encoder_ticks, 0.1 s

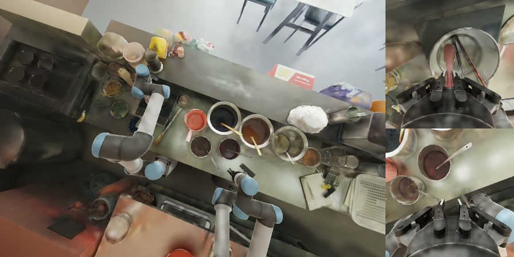R joints -176 -136 131 -85 -89 26, 177 -179 265, 1 2 -100, -37 -93 -2, 34. L joints -169 -69 92 -103 -85 23, 522 595 160, -20 5 -98, -21 -98 0, 16. Camera 252 135 1257, 12 4 -99, 35 -94 0
49,501,3535,1075,1034,2348,34,130,1264,3099,880,1080,2309,16

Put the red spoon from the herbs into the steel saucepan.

49,501,3535,1075,1034,2348,34,132,1267,3107,872,1080,2311,0
